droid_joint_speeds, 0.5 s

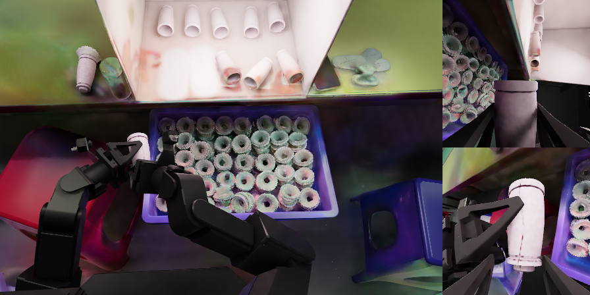R joints -29 23 47 -129 -65 -65 54, 375 -26 61, 48 62 -62, 13 -75 -64, 55. L joints 10 3 -16 114 77 46 -39, 436 -5 44, 66 -71 -26, 16 -20 96, 46. Camera 107 -176 750, 42 -5 -91, -5 -100 3

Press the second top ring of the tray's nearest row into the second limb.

[-0.15, 0.27, 0.10, 0.17, -0.15, 0.00, 0.33, 0.75, -0.07, -0.29, -0.16, -0.15, -0.13, -0.79, 0.16, 0.99]
